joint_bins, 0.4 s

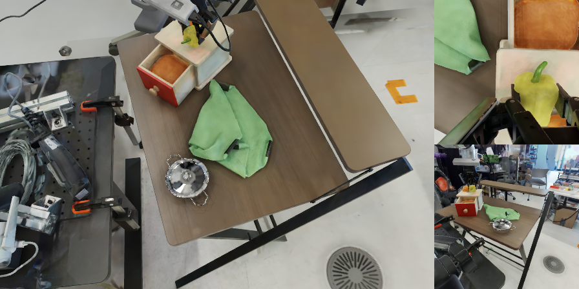R joints -6 30 32 -114 -24 138 -9, 554 258 150, 2 0 -100, -77 64 -1, 42. Camera 564 -344 749, 4 45 -89, 100 -7 1

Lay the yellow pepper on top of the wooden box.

127 130 128 129 127 128 128 3
